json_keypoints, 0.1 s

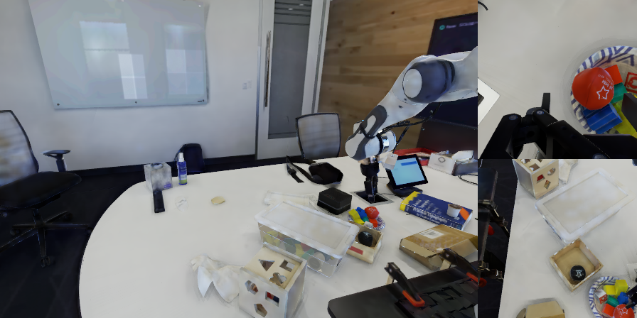R 612 -259 124, -19 -22 -96, -60 80 -7, 77. Camera -151 621 662, 89 -29 -35, -30 -95 1
{"arm": {"points": [634.9, -232.7, 239.1, 640.8, -298.3, 127.6, 582.9, -220.4, 121.2]}}

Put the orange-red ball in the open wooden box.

{"arm": {"points": [625.4, -226.3, 239.0, 627.8, -287.7, 125.1, 574.4, -207.0, 121.7]}}
